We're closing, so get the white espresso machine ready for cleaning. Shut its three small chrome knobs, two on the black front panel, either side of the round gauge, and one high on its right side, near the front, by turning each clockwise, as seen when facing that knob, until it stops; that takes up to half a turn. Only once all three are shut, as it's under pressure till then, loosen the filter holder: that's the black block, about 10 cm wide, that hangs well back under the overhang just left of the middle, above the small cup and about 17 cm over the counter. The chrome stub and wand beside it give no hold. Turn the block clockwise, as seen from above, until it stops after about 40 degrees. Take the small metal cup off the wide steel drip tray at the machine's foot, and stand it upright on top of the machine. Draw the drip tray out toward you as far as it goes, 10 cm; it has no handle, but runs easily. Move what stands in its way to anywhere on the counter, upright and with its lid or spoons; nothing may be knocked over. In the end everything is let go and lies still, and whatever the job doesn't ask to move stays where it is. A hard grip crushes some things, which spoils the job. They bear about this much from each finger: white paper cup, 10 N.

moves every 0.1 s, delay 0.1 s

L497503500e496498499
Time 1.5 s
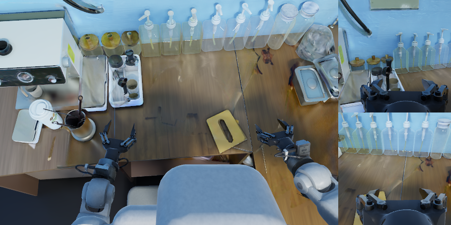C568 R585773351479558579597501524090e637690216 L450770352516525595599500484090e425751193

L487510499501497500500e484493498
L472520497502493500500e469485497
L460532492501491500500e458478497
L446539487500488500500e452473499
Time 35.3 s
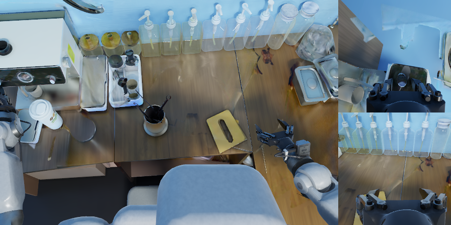C568 R585773351479558579597501524090e637690216 L327760389456535583481406529041e381740239

hold
hold
hold
L500501500499500500475
L500500500499500500475
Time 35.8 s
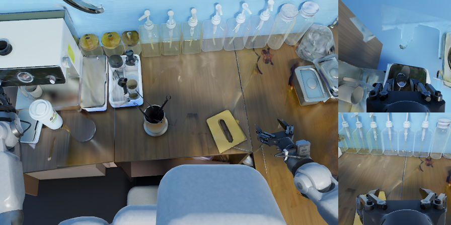C568 R585773351479558579597501524090e637690216 L327760389456535583481406529035e381740239

L500499500500500500484
L500499500500500500493
L500499500500500500493
L500499500500500500493
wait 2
L498500499500504506490
L496502498500509511490
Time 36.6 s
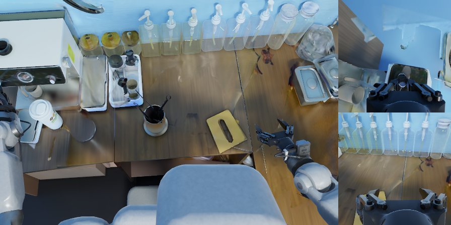C568 R585773351479558579597501524090e637690216 L327760389456535583482406530021e380739239

L496502498499515518490
L495502498498519524490
L495501498496520528490
L495501498494519530504
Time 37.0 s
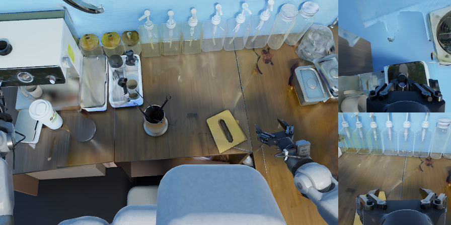C568 R585773351479558579597501524090e637690216 L327760389469525592517407531021e376732236

L495500499493518530500
L496500499493518530490
L496499500493516531490e487474508
L497499500493515531504e490477508
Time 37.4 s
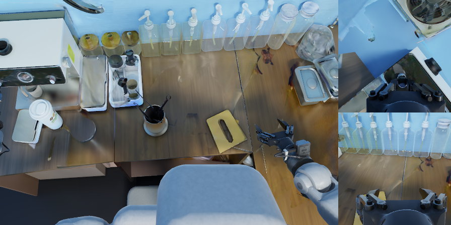C568 R585773351479558579597501524090e637690216 L327760389485523596564428527021e369719237

L497499500493514532500
L498499500493513533490
L498499500494511533490
L499499500495511532504
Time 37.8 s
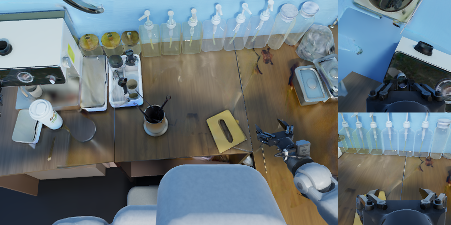C568 R585773351479558579597501524090e637690216 L327760389493527596594470515021e365710240

L499499500496511532500
L498500500497511533490
L498500500499511533490
L499500500499511533504
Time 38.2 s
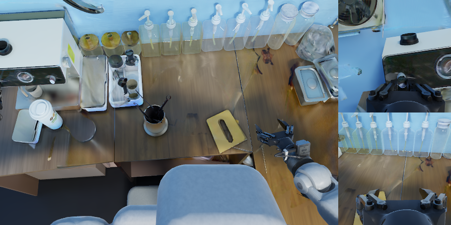C568 R585773351479558579597501524090e637690216 L327760389496528596598519499021e363703242

L499499500500508526500
L499499500500506519490
L499499500500503509525
L499499500500501502524
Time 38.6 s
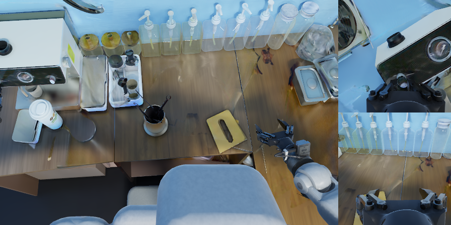C568 R585773351479558579597501524090e637690216 L327760389497527596585551488027e363701243

L499500500500500500518
L499501500500500500505
L500502499
L500503499
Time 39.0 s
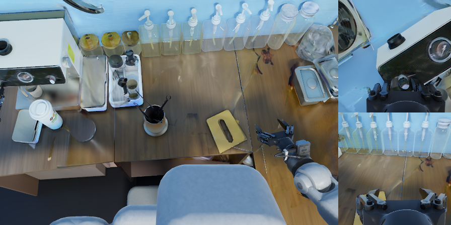C568 R585773351479558579597501524090e637690216 L327759389497526596585552488045e362701243

L500503499
hold
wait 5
L503496490
L505492479
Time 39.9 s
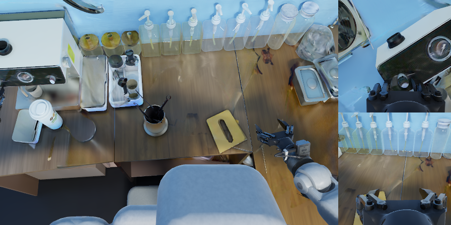C568 R585773351479558579597501524090e637690216 L327759388497526596585551489045e363697244

L520491471497493499540
L535499465494486496540
L555516462490480491532
L559520463491473487513
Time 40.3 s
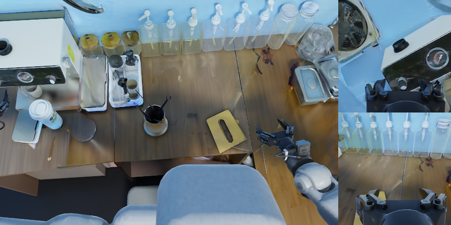C568 R585773351479558579597501524090e637690216 L332754377481528594588548503080e364664253

L564513471494472486500
L562512472495472486500e494516490
L559524470499477485500
L554531470503481486500
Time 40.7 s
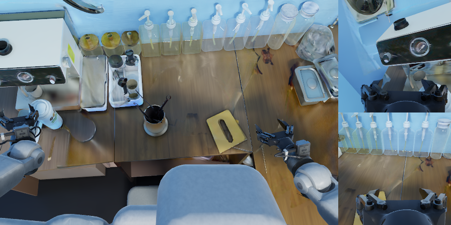C568 R585773351479558579597501524090e637690216 L355762362449542575586531541088e364666250

L541548470506488487500
L534554476512496489500
L522560478513501492500
L517562481514505494500
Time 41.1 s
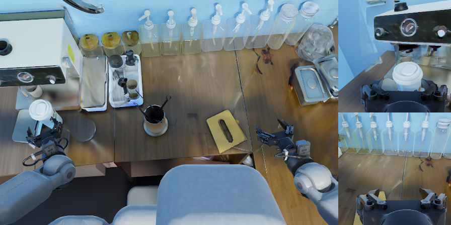C568 R585773351479558579597501524090e637690216 L370782352450539577585510551088e362693241

L511547487511504496500
L507535490506502497500
L502513499504501499500
L498504499e503507494
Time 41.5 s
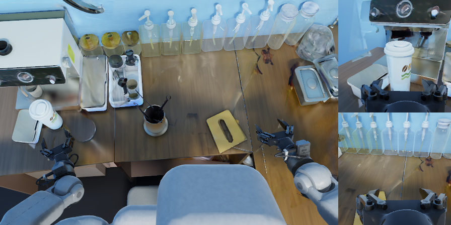C568 R585773351479558579597501524090e637690216 L374797348455532584588500547088e365710233

L499498501
hold
hold
hold
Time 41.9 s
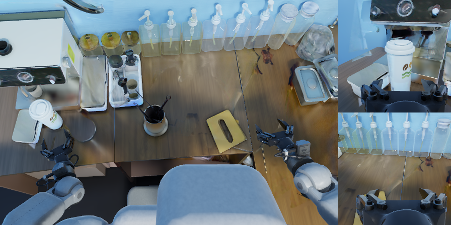C568 R585773351479558579597501524090e637690216 L374796349455531584588500547088e366712232

hold
L495503508
L490506516
L482510528
L477514536
L474514537
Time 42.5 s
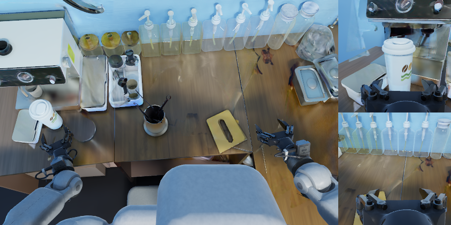C568 R585773351479558579597501524090e637690216 L369800359456532584589499547088e369719233

L475514534
L480511527
L484509521
L491505511499500500495
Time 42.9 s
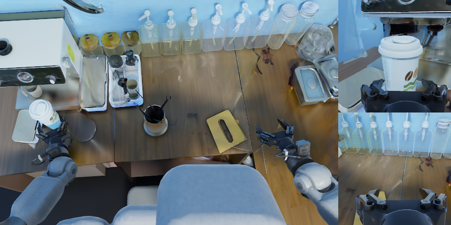C568 R585773351479558579597501524090e637690216 L362804370455531584588500547088e373728237

L496502503499500500495
L500501500500500500493e502504498
L500500500500500501493e502504498
L500501500500500500493
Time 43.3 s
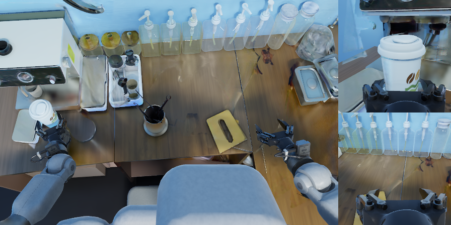C568 R585773351479558579597501524090e637690216 L361805372455532584588500547081e374729238

L499501500500500500493
L499500500500500500493
L500499500500500500493
L500499500500500500494
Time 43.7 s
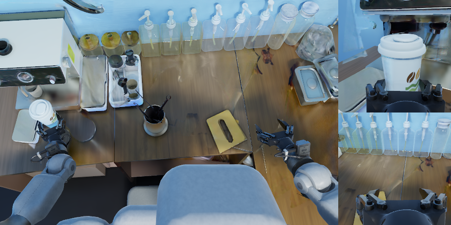C568 R585773351479558579597501524090e637690216 L361806371455532584588500547072e374730237

hold
hold
hold
hold
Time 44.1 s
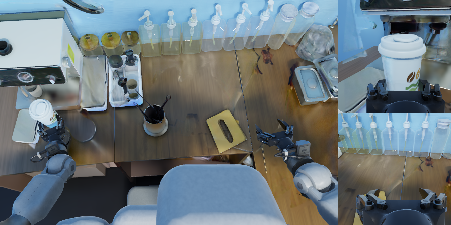C568 R585773351479558579597501524090e637690216 L361805371455532583588500547069e373729237

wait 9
L500491500
L500482500
L500485501
L502495501
L501502499
